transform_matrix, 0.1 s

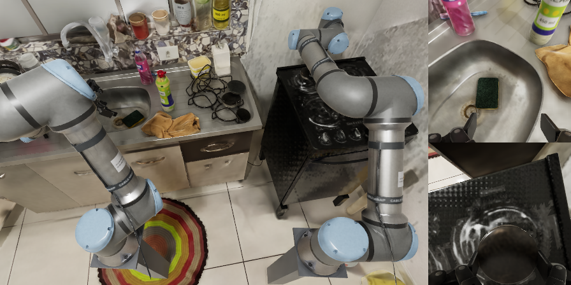R 827 -437 263, 0 0 -100, 100 -5 0, 78. L 598 527 226, 40 -37 -84, -68 -73 0, 87. Camera -176 -10 1159, 54 3 -84, 4 -100 -2
right matrix: 0.055 0.998 0.000 0.827 0.998 -0.055 0.003 -0.437 0.003 0.000 -1.000 0.263; gripper: 0.078
left matrix: 0.611 -0.683 0.399 0.598 -0.575 -0.730 -0.369 0.527 0.543 -0.004 -0.839 0.226; gripper: 0.087

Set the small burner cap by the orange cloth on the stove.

right matrix: 0.055 0.999 -0.001 0.827 0.999 -0.055 0.002 -0.437 0.002 -0.002 -1.000 0.255; gripper: 0.038
left matrix: 0.611 -0.683 0.400 0.598 -0.575 -0.730 -0.368 0.527 0.544 -0.005 -0.839 0.226
